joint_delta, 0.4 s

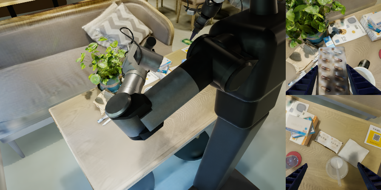R joints -46 -61 18 -99 -66 89 -77, 470 -292 255, 38 14 -91, 34 -94 0, 102. L joints -14 67 -15 -136 42 65 55, 405 210 234, 64 -26 -72, -38 -93 -1, 59. Camera -254 653 839, 58 -44 -68, -61 -79 -1

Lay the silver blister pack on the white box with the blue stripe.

R497495507500497496501501 L422443439579533449622497
